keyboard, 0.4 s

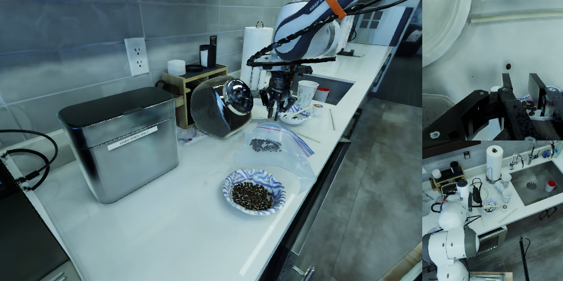R 235 330 678, 0 100 0, 70 0 -72, 26. Camera 402, 1 54 84, 100 -1 0

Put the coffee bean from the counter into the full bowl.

> f28 w2
